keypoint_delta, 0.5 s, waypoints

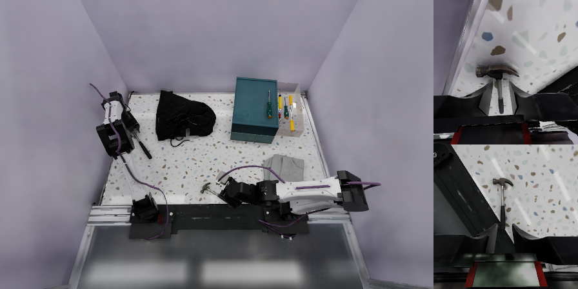R 53 882 239, -57 74 34, 51 0 86, 37. L -469 950 614, -8 99 11, 79 -1 61, 37. Camera 964, 0 87 49, 100 0 0

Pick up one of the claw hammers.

R493498494495491509491491501 L500500499497501498504501503
